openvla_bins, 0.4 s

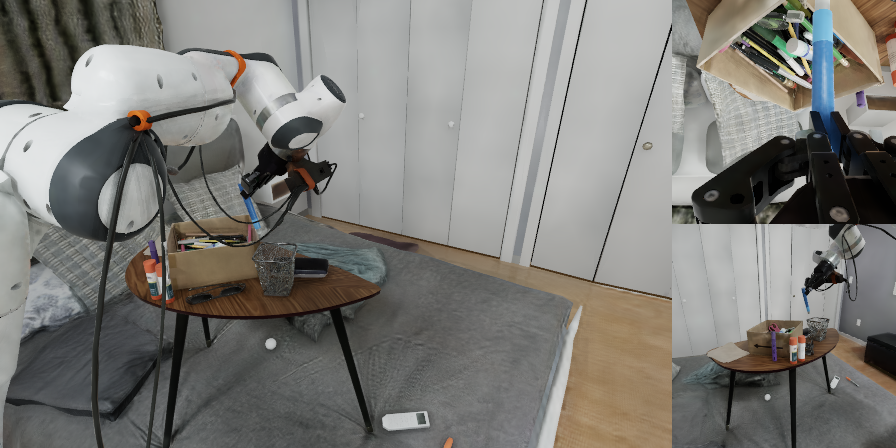R -211 -75 962, -60 53 60, -46 39 -80, 11. Camera 567, -2 -91 -41

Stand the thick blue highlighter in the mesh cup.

161 138 122 131 131 154 0
